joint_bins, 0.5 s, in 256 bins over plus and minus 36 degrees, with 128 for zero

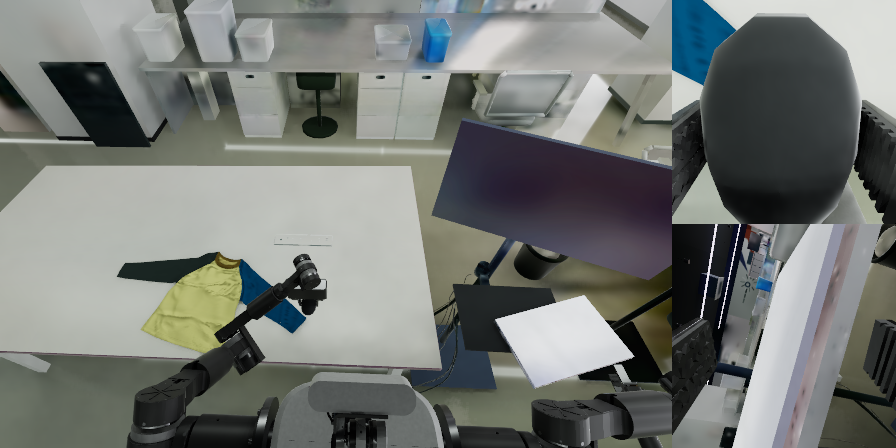R joints -56 15 -48 -61 107 -92 91, 283 -884 169, 99 -8 -10, -12 -31 -94, 68. L joints -125 -94 142 -97 -29 120 -64, 496 168 185, 0 0 -100, 1 -100 0, 60. Camera -71 23 1336, 64 4 -77, 4 -100 -1

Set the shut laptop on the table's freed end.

103 164 102 170 129 66 190 216 128 128 128 128 128 128 128 174
